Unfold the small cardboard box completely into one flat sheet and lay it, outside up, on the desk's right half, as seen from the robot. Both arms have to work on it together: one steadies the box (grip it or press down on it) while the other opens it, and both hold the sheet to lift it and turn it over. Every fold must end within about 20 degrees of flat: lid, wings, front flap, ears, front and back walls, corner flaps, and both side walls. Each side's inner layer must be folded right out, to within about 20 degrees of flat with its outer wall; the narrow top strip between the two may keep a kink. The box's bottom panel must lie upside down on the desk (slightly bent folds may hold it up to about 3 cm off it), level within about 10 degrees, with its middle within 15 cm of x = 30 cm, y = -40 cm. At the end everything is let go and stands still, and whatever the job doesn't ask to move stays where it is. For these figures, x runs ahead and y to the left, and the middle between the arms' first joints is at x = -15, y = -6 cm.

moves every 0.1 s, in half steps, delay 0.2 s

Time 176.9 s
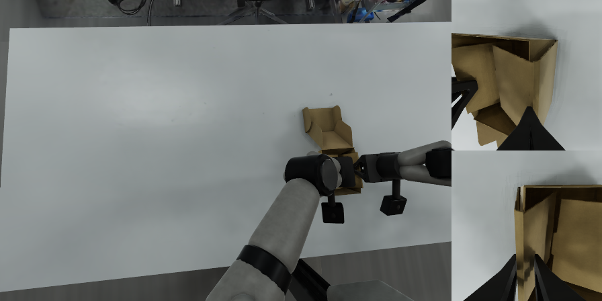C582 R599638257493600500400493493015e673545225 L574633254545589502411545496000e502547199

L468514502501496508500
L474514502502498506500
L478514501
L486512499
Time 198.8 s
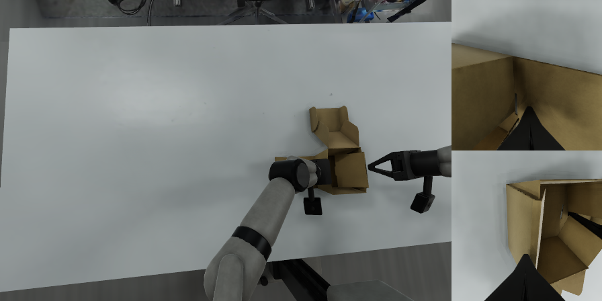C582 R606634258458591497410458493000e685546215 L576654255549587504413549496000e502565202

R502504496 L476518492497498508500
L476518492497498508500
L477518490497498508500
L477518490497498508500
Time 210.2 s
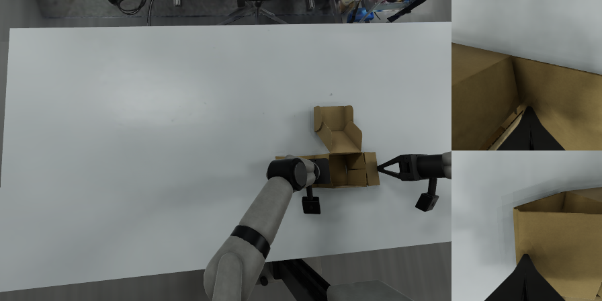C582 R622644257460592499409460497000e689547211 L576654256552585504415552497000e503566202

L457536485495496514500
R498486500 L457536487495496514500
R498474500500500496500 L457536487495496514500
R498468500 L457536485495496514500
R494466500502498494500 L457536485495496514500
R496468496 L457536485495496514500
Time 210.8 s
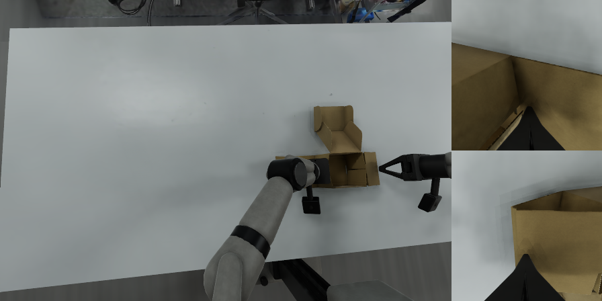C582 R622641257460592498408460498000e689545210 L576654256552585504415552497000e503566202

R494468496500500494500 L457536487495496514500
R496470498 L457536485495496514500
R492472495500500496500 L457536487495496514500
R488472493500500494500 L457536485495496514500
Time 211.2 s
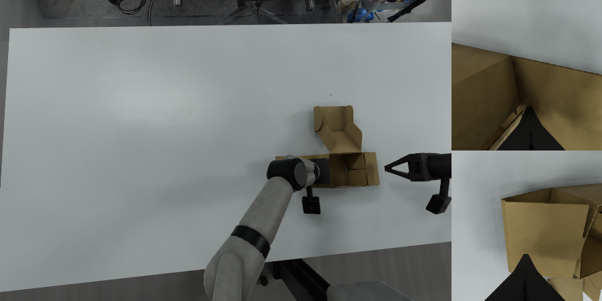C582 R620635257463593499407463497000e689541209 L576654256552585504415552497000e503566202

R484472493 L457536485495496514500
R484472495500500496500 L457536485495496514500
R484474495500500494500 L457536487495496514500
R482472495500500494500 L457536485495496514500
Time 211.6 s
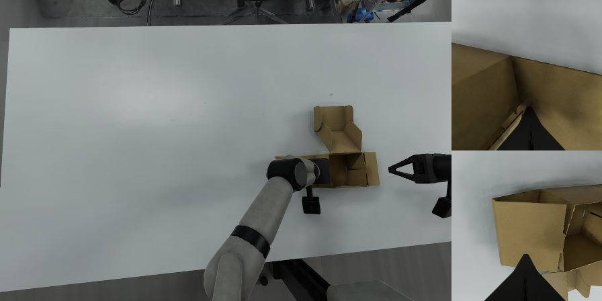C582 R618630256466594498406466497000e688538208 L576654256552585504415552497000e503566202

R482474495 L457534487495496514500
R478480495500498496500 L457536487495496514500
R472484492500498494500 L457536485495496514500
R469484490 L457536487495496514500
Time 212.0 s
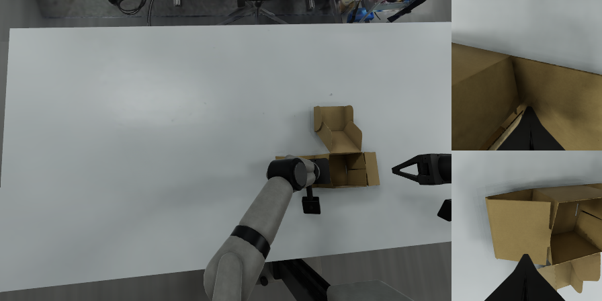C582 R616626255469595498405469498000e688536208 L576654256552585504415552497000e503566202

R469484488500500496500 L457536487495496514500
R473486488500500494500 L457536485495496514500
R469484488500498494500 L457536485495496514500
R471486490 L457536485495496514500
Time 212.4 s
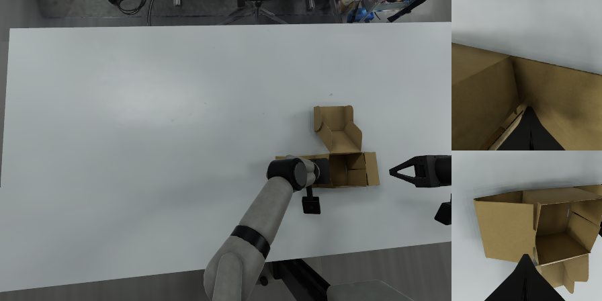C582 R611623254472596499404472498000e686535209 L576654256552585504415552497000e503566202

R471494490500500496500 L457534487495496514500
R471500488500500494500 L457536485495496514500
R467502484498498494500 L457536485495496514500
R467500484 L457536485495496514500
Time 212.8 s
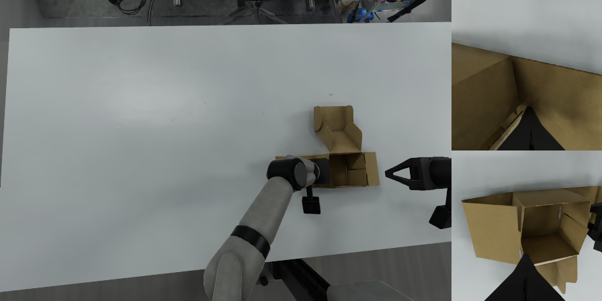C582 R606622253475597499403475498000e684534211 L576654256552585504415552497000e503566202

R467502486500500494500 L457536487495496514500
R467502486500500494500 L457536485495496514500
R469502486 L457536485495496514500
R477510486500498496500 L457536485495496514500
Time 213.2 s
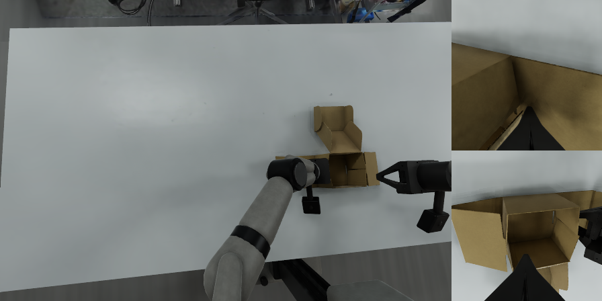C582 R600622251478598499403478498000e681535214 L576654256552585504415552497000e503566202

R481520487500498494500 L457536487495496514500
R481524485498498494500 L457536487495496514500
R481524487498500494500 L457536485495496514500
R483526489500500494500 L457536485495496514500
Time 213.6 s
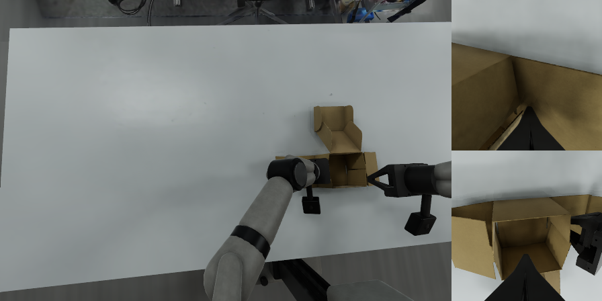C582 R596625249480598499402480497000e679537218 L576654256552585504415552497000e503566202

R483526489500498494500 L457536487495496514500
R487522489 L457536487495496514500
R494524494 L457536485495496514500
R500528494 L457536485495496514500
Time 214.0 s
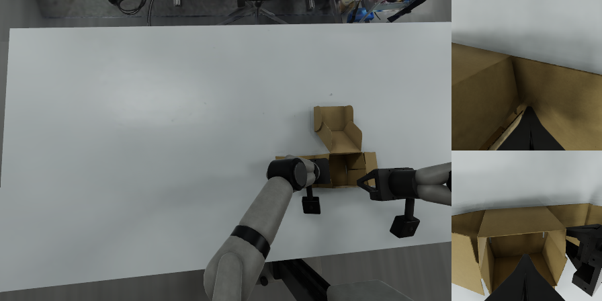C582 R592629247482598499402482496000e676539221 L576654256552585504415552497000e503566202

R503532492 L457536487495496514500
R499532492 L457536485495496514500
R496530494 L457536485495496514500
R496522494 L457536487495496514500
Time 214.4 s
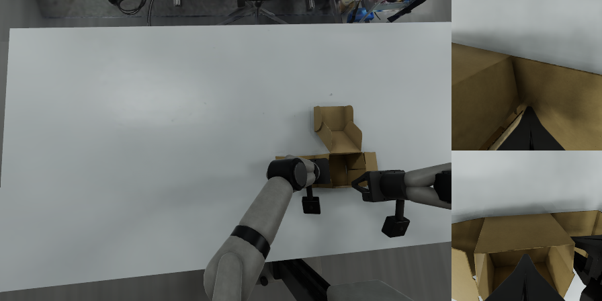C582 R593635246484599499401484496000e676542222 L576654256552585504415552497000e503566202

R499518480 L457536485495496514500
R500508474 L457536485495496514500
R498504468 L457536487495496514500
R498504468 L457536485495496514500
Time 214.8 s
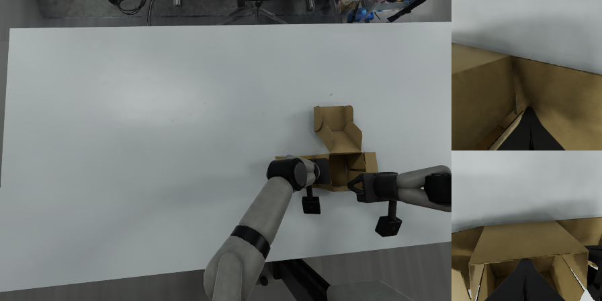C582 R593638244484599499401484497000e675544222 L576654256552585504415552497000e503566202

R502504476 L457534487495496514500
R500506474 L457536485495496514500
R500508470 L457536485495496514500
R500506474 L457536485495496514500
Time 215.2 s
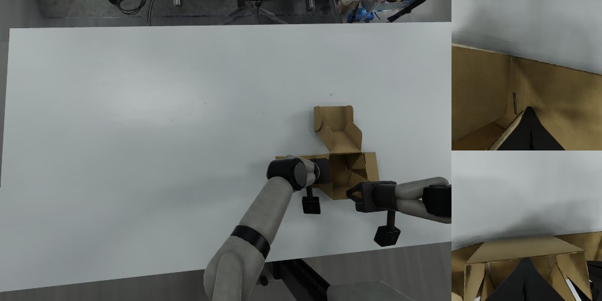C582 R593640239484599499401484496000e676544222 L576654256552585504415552497000e503566202

R500510474 L457536487495496514500
R500514476 L457536487495496514500
R500518472 L457536485495496514500
R498514476 L457536485495496514500
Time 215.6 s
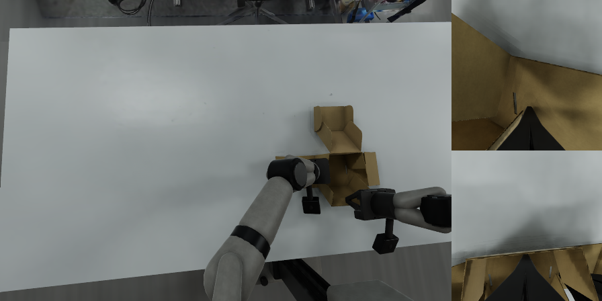C582 R593642234484599499401484496000e677545221 L576654256552585504415552497000e503566202

R497516478 L457536485495496514500
R497520482 L457536487495496514500
R495526480 L457536487495496514500
R495520484 L457534487495496514500
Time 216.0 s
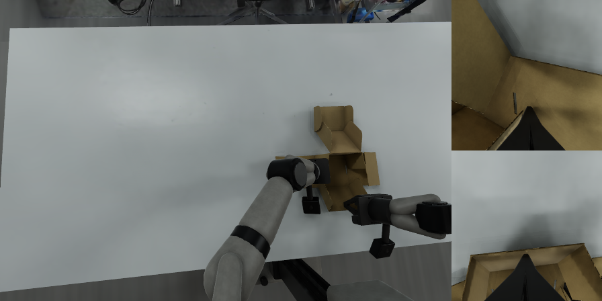C582 R594646231485599500401485497000e677547221 L576654256552585504415552497000e503566202

R497516490 L465526488495496514500
R498514496 L471516490495496514500
R498516496 L478508493497498514500
R498516494 L486500495497498512500
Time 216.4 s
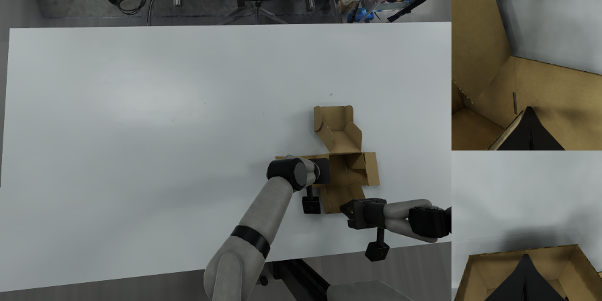C582 R593649228484599499401484497000e676550222 L576654256551586504414551496000e503566202

R498516496 L494492498497498508500
R498516496 L500484500
R498512496 L500476500500500506500
R498510498 L502466502500500506500
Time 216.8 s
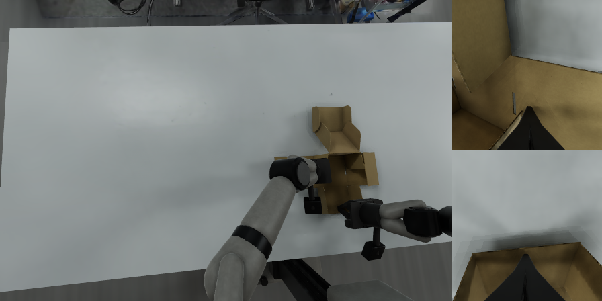C582 R593652228484599499401484496000e676551223 L575654255547588503412547495000e503564202

R498508498 L500462506502500506500
R498508498 L498464506502500506500
R498508498 L498466502499500508500
R498508500 L498464502499500508500
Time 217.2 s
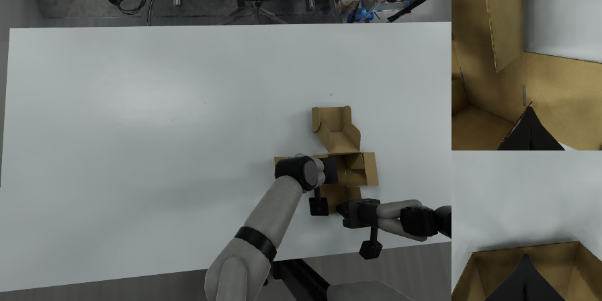C582 R593654227484599499401484496000e675553223 L576648255544590502410544495000e502561202

R498508498 L500466502
R500506500 L500468502502502506500
R500506498 L500468502502502506500
R502506498 L504464502502502506500
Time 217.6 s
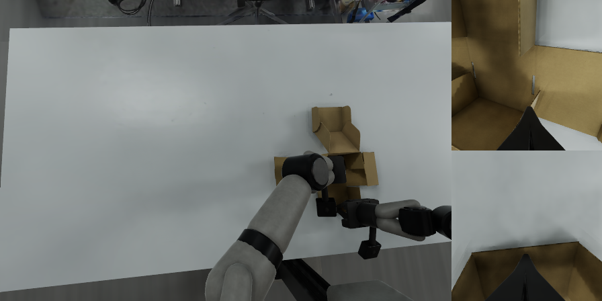C582 R593654228484599499401484496000e675553223 L576643256540592502408540495000e502557202

R502506498 L504464502500500506500
R502506498 L504464502500500506500
R502506498 L504464502500502506500
R500506498 L504468502502502506500
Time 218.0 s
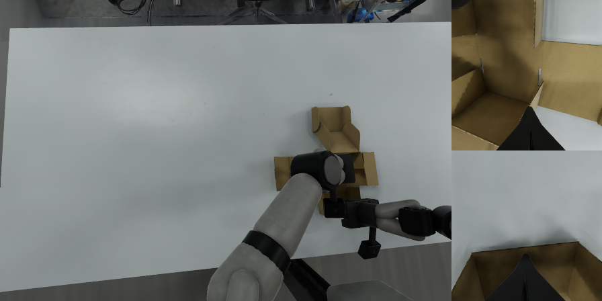C582 R593654228484599499401484496000e675553223 L577637256537593502407537495000e503554203

R502506498 L508470503502502506500e500492500
R502506498 L512470501500502506500e502494502
R502506498 L514466507500502506500
R502506498 L512468505500502506500
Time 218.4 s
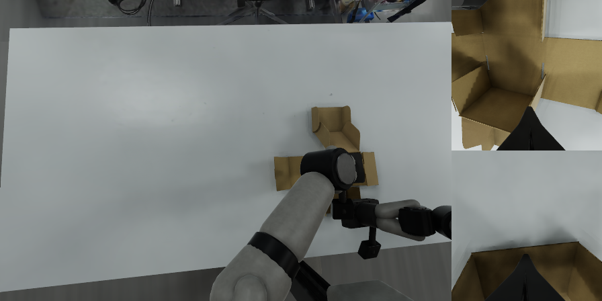C582 R593654228484599499401484496000e675553223 L578632257533594502406533495000e503551203

R502506498 L516464507502502506500
R502506498 L514466507502502506500
R502506498 L514470507
R502506498 L520478507500502504500
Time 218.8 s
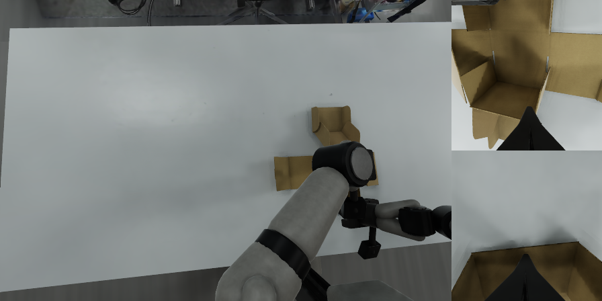C582 R593654228484599499401484496000e675553223 L579627258529596501404529495000e504550205

R502506498 L525482512500502506500
R502506498 L531482516502502506500
R502506498 L527482520502500506500
R502506498 L525484518502500506500
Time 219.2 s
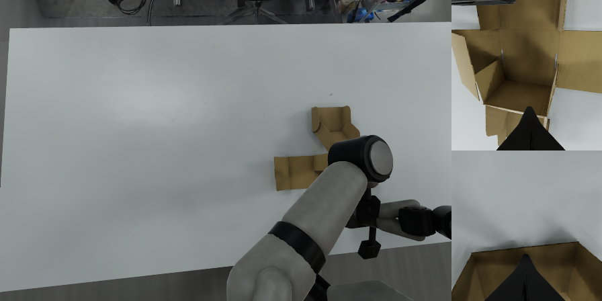C582 R593654228484599499401484496000e675553223 L584625259526597500404526497000e507549208

R502506498 L525484518502500506500
R502506498 L517486511
R502506498 L513498513502500504500
R502506498 L509512513502500506500
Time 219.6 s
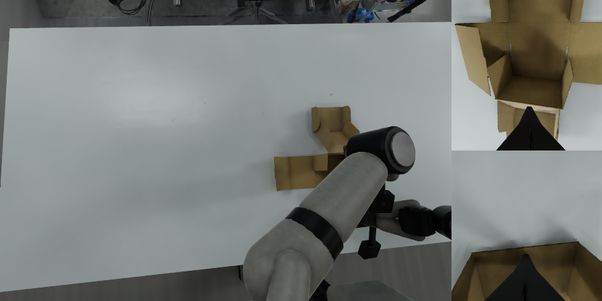C582 R593654228484599499401484496000e675553223 L589623261523597500403523498000e510550212

R502506498 L511522511501500508500
R502506498 L511524509499500508500
R502506498 L512526507499500508500e515528517
R502506498 L511526509500502506500e515530515
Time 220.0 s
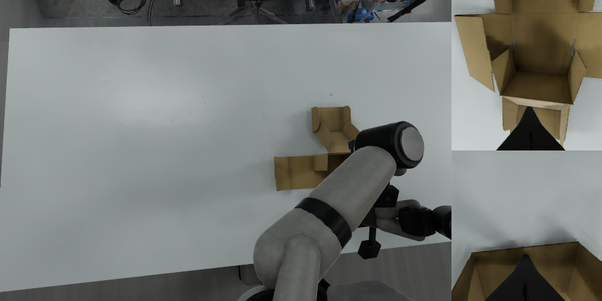C582 R593654228484599499401484496000e675553223 L591626264520598501402520497000e513552215

R502506498 L510518507
R502506498 L501518508
R502506498 L497522508
R502506498 L500528504
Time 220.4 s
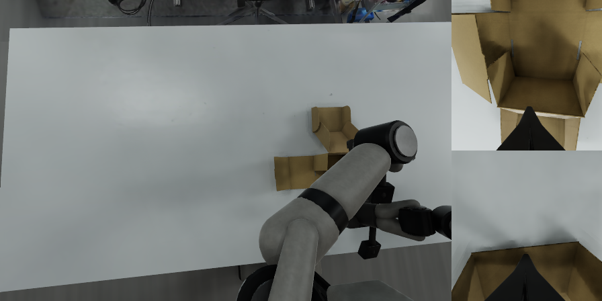C582 R593654228484599499401484496000e675553223 L592631265517599500401517497000e515557217

R502506498 L502528502
R502506498 L504526502
R502506498 L502520502
R502506498 L501510512
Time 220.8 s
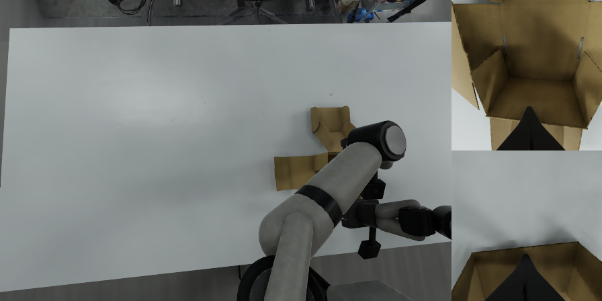C582 R593654228484599499401484496000e675553223 L592637267516599501401516497000e516560218

R502506498 L503504522
R502506498 L504502528
R502506498 L504500526
R502506498 L504502526
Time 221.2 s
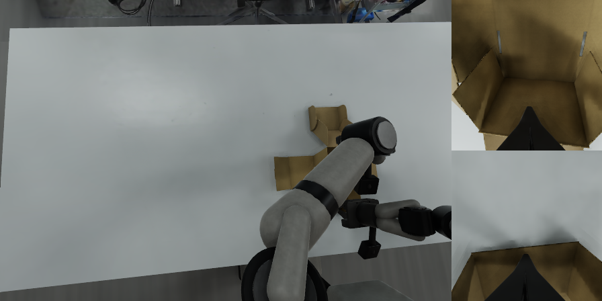C582 R593654228484599499401484496000e675553223 L591639270515599500401515497000e518562220

R502506498 L502504526
R502506498 L502506528
R502506498 L503504522
R502506498 L505508522
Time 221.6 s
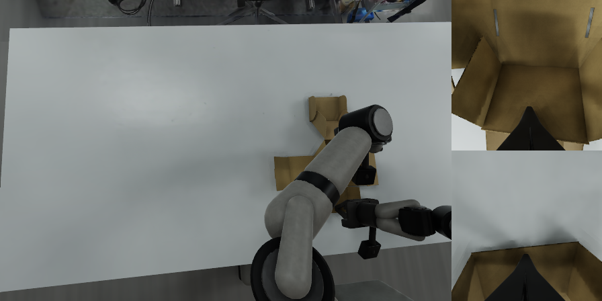C582 R593654228484599499401484496000e675553223 L591641275515599500401515497000e521564222

R502506498 L505510522
R502506498 L502514524
R502506498 L503510518
R502506498 L503514516
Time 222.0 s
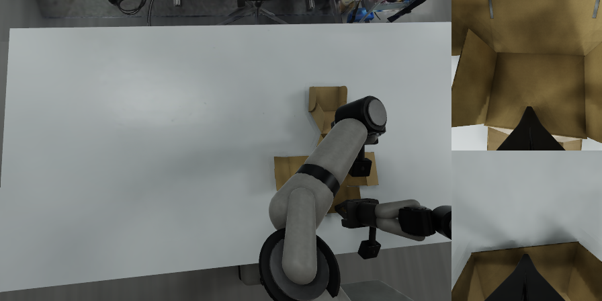C582 R593654228483599499401483496000e675553223 L591644280515599500401515497000e525566224

R502506498 L503518514
R502506498 L505522514
R502506498 L505518508
R502506498 L506518506e510524503
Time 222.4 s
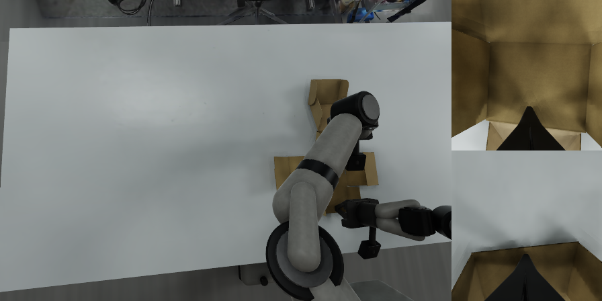C582 R593654228483599499401483496000e675553223 L591648283515599501401515497000e528569225

R502506498 L504520504
R502506498 L502528502
R502506498 L500520500
R502494502 L502510498
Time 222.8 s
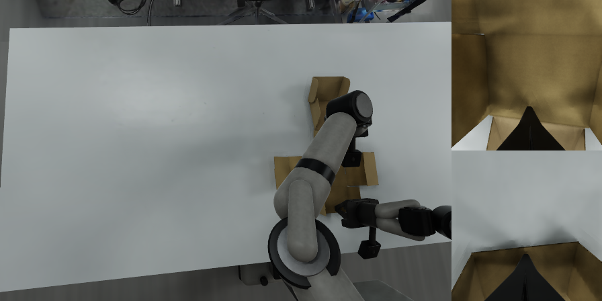C582 R593654228483599499401483496000e675553223 L591652285516599501401516497000e530573226

R502484506 L502500500
R499474508500502502500 L502502500
R499466512 L502504500
R497464512 L502506498
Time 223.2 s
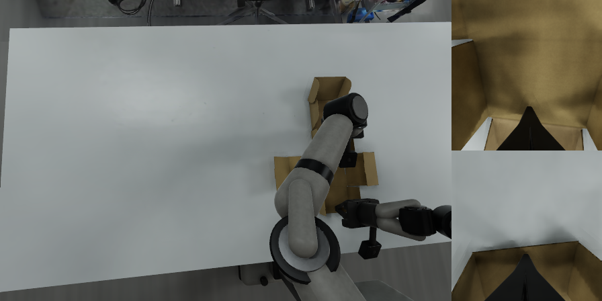C582 R593653228483599499401483497000e675552223 L591654285516599501401516497000e531574226

R497466512500500504500 L500508496
R497466512 L500508498
R499474508 L498508498
R497476514502500504500 L498508496
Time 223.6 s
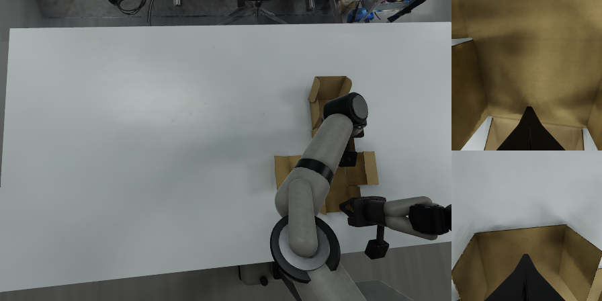C582 R593647230482598498402482497000e677548222 L592654286516599501401516497000e531575226

R497478518 L498508494
R496474526 L496508494
R496474528500502504500 L496506494
R500478528 L496506494
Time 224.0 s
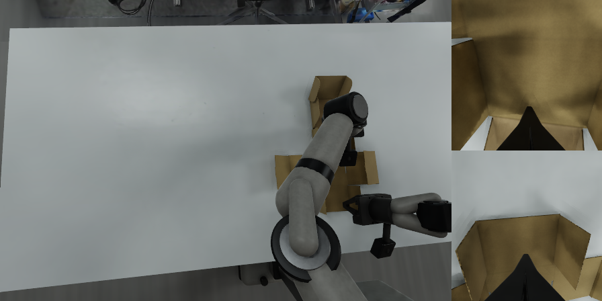C582 R592643232479598498402479496000e678546221 L592654286516599502401516497000e531575226

R502478528502502504500 L498508494
R498476526 L498506494
R501482522 L496506494
R500488524500502502500 L496508494
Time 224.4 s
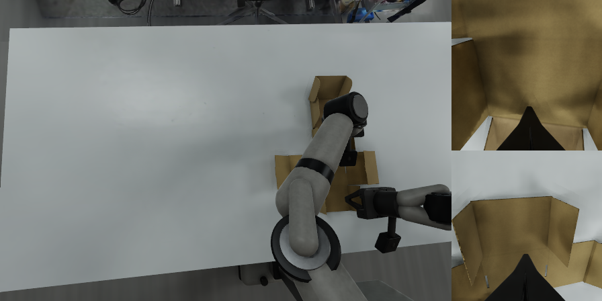C582 R592639237477597498403477497000e678544220 L592654286516599502401516497000e531575226

R502494528 L498508494
R502494536500502504500 L498506494
R498494532 L496508494
R498494530500500504500 L496508494
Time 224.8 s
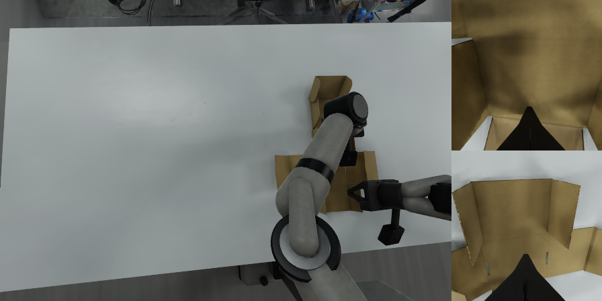C582 R593638243476597499403476497000e678544220 L592654286516599502401516497000e531575226

R496494528 L496508494
R496494530500500506500 L496506494
R495494520 L496506494
R499506516 L498508494
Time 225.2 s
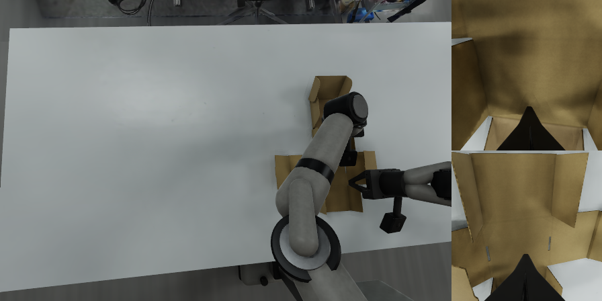C582 R594637249474597499403474497000e678544221 L592654286516599502401516497000e531575226

R501514514 L498506494
R505518518500500504500 L496508494
R505518518 L496508494
R505518520502500504500 L496506494
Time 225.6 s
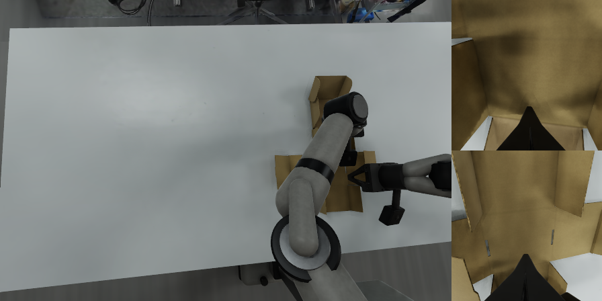C582 R595640252473596498404473498000e677546222 L592654286516599502401516497000e531575226

R503518520502500506500 L496508494
R503516520 L498508494
R501510514 L498506494
R506500504500500498500 L496508494
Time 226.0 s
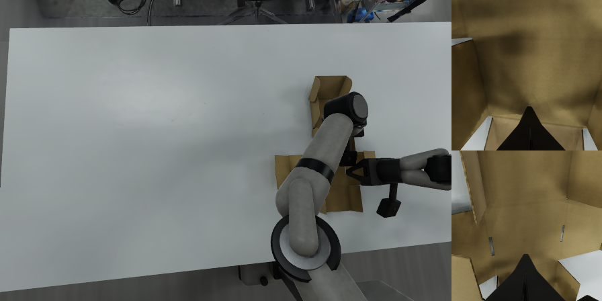C582 R597644256470595499405470498000e677548222 L592654286516599502401516497000e531575226

R516494501500500496500 L496508494
R526492502500500494500 L496508494
R532492504501500492500 L496506494
R536496500501500490500 L496508494
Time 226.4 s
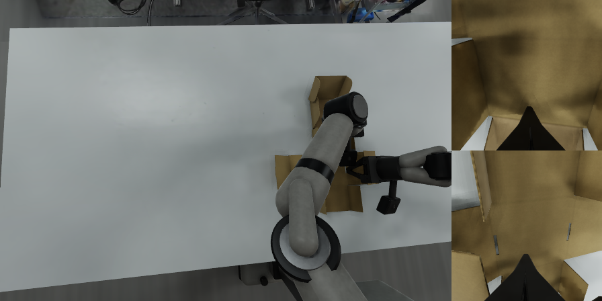C582 R599644257471596499404471498000e677548222 L592654286516599502401516497000e531575226

R522498497501500492500 L498508494
R524496498501500492500 L498506494
R524492498499500492500 L496508494
R532492498499500492500 L496506494
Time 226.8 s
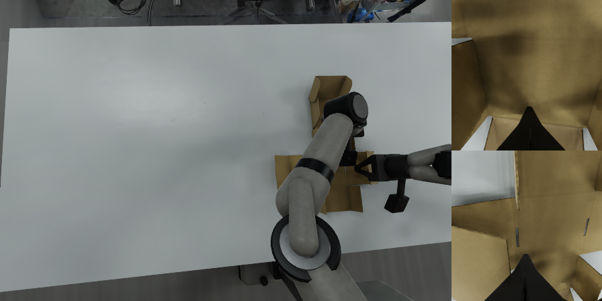C582 R604643257476597500403476497000e679546221 L592654286516599502401516497000e531575226

R532494498501500492500 L496508494
R536494498501500490500 L498508494
R534496498501500486500 L498506494
R532496500501500484500 L496508494
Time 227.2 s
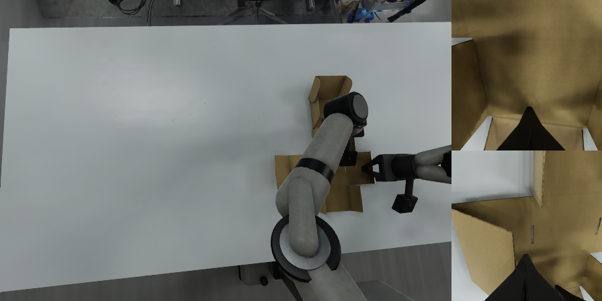C582 R610642257481598499402481498000e680544219 L592654286516599502401516497000e531575226

R532500498499500482500 L496508494
R528500498499500484500 L496506494
R526496498501500492500 L496508494
R530494498 L498506494
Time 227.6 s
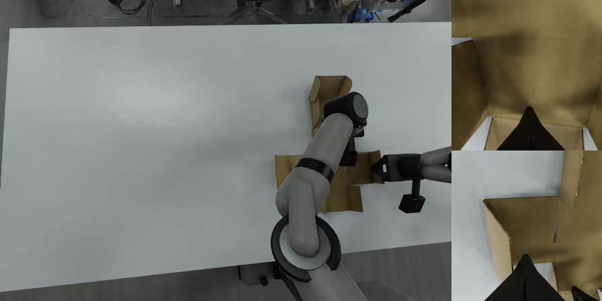C582 R616642257491600499400491497000e680542218 L592654286516599502401516497000e531575226

R534492498 L498508494
R532492500 L496508494
R524492502 L496506494
R524496500500500502500 L498506494
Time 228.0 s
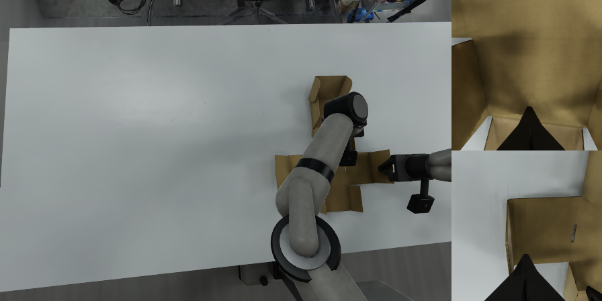C582 R622641257493600499400493497000e682540216 L592654286516599502401516497000e531575226

R528498500500500506500 L498506494
R534498500499502508500 L496508494
R536498502499502508500 L496508494
R528498502500502506500 L496508494
